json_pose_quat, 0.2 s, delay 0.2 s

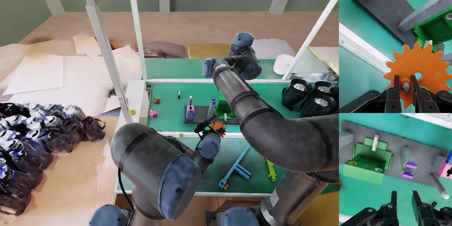R 649 -266 283, 18 5 -98, -27 96 0, 22. L 445 -231 117, 68 -29 -67, 32 -71 63, 16. Camera -85 -1 914, 65 2 -76, 3 -100 -1
{"right": {"position": [0.649, -0.266, 0.283], "rotation": [0.091, -0.134, 0.987, 0.012], "gripper": 0.022}, "left": {"position": [0.445, -0.231, 0.117], "rotation": [0.263, 0.873, 0.273, 0.306], "gripper": 0.016}}

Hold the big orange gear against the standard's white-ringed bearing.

{"left": {"position": [0.443, -0.223, 0.154], "rotation": [0.368, 0.803, 0.320, 0.344], "gripper": 0.000}}
